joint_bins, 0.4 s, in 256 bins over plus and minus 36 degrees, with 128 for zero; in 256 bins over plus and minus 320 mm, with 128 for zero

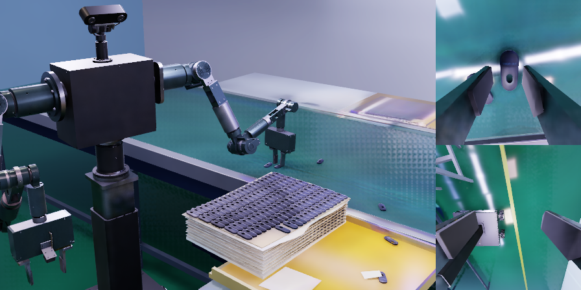R joints -70 73 101 -112 17 133 -4, 480 -424 140, 2 0 -100, -1 -100 0, 80. L joints -109 -71 6 -91 18 111 -1, 120 822 24, 1 0 -100, 100 2 1, 36. Torso joints 112. Base. Camera 1656 -806 919, -73 60 -34, 63 77 0

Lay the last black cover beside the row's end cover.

128 128 128 128 128 128 128 255 128 127 128 128 128 127 128 111 128 128 128 128
